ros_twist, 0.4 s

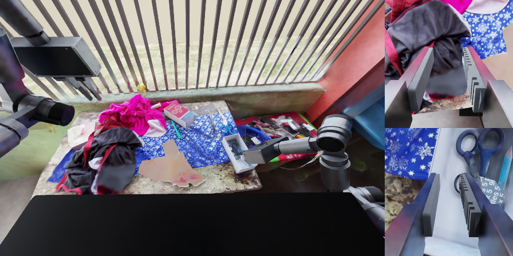R 423 -223 78, 36 37 -86, 46 -87 -18, 16. L 501 331 337, 15 0 -99, 0 -100 0, 23. Base. Head 0 52. Camera 145 0 611, 62 0 -78, -1 -100 0

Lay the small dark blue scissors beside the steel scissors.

right_twist: {linear: {x: -0.035, y: -0.066, z: 0.000}, angular: {x: -0.59, y: 0.45, z: 0.03}}
right_gripper: {position: 0.015}
left_twist: {linear: {x: 0.000, y: 0.000, z: 0.000}, angular: {x: 0.00, y: 0.00, z: 0.00}}
left_gripper: {position: 0.022}
cmd_vel: {linear: {x: 0.000, y: 0.000}, angular: {z: 0.000}}
head: {pan: 0.00, tilt: 0.00}
